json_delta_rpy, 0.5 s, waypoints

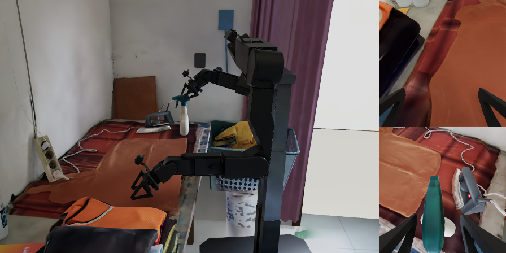R 369 -467 210, 73 22 -64, 28 -96 -2, 58. L 607 288 59, 83 12 -55, 5 -99 -14, 99. Base. Camera 503 1588 787, -7 -94 -34, -100 8 0

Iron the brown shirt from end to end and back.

{"right": {"position": {"x": 40.3, "y": -16.0, "z": 47.6}, "rotation": {"roll": -3.2, "pitch": 5.1, "yaw": 2.7}, "grip": 0.60}}
